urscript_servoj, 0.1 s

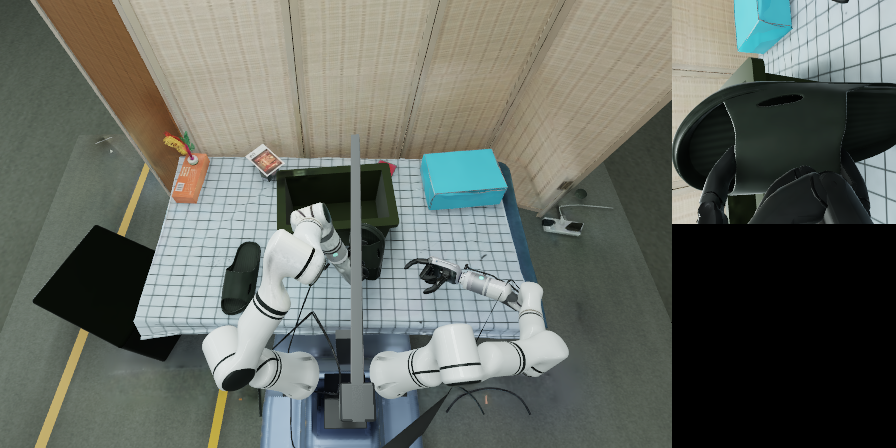R joints 5 -91 70 -52 -29 -74 -31, 273 -231 183, -30 90 32, 85 41 -34, 95, tips -30 72 138, -37 152 143, -34 80 86, -46 80 70, -60 81 55. L joints -142 -78 52 -80 -55 -62 -117, 342 -67 224, 80 -32 -51, -53 5 -85, 80, tips 35 79 131, 50 146 141, 45 79 82, 56 80 65, 68 77 50. Camera -99 15 1277, 46 0 -89, -1 -100 -1
servoj([0.0868, -1.5870, 1.2260, -0.9056, -0.5057, -1.2866, -0.5356]) # right
rq_move(25) # right
set_thumb([-0.030, 0.072, 0.138]) # right
set_index([-0.037, 0.152, 0.143]) # right
set_middle([-0.034, 0.080, 0.086]) # right
set_ring([-0.046, 0.080, 0.070]) # right
set_little([-0.060, 0.081, 0.055]) # right
servoj([-2.4814, -1.3558, 0.9110, -1.4005, -0.9528, -1.0812, -2.0467]) # left
rq_move(54) # left
set_thumb([0.035, 0.079, 0.131]) # left
set_index([0.050, 0.146, 0.141]) # left
set_middle([0.045, 0.079, 0.082]) # left
set_ring([0.056, 0.080, 0.065]) # left
set_little([0.068, 0.077, 0.050]) # left

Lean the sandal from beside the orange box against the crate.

rq_move(8) # right
servoj([-2.5372, -1.4016, 0.9385, -1.3513, -0.9531, -1.0861, -2.2513]) # left
rq_move(168) # left
set_thumb([0.036, 0.079, 0.132]) # left
